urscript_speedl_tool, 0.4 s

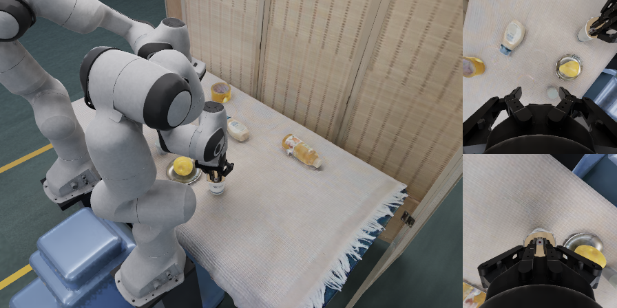R -57 978 781, 0 100 0, -98 0 20, 15. L -177 840 1017, 0 100 0, -26 0 -97, 85. Camera 1057, 0 74 67, 100 0 0

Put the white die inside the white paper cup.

speedl(in_tool([0.002, 0.000, 0.002, 0.00, 0.00, 0.00]), a=5) # right
rq_move(198) # right
speedl(in_tool([0.000, 0.000, 0.000, 0.00, 0.00, 0.00]), a=5) # left
rq_move(0) # left
